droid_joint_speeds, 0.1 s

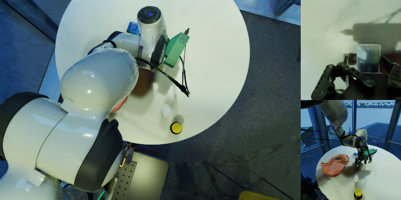R joints -11 39 1 -107 -16 143 -75, 619 -136 29, -4 -15 -99, -98 20 1, 85. Camera 315 -186 921, 14 4 -99, 30 -95 0

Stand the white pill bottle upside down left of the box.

[-0.71, 0.10, 0.56, 0.05, 0.64, -0.05, -0.79, 0.04]
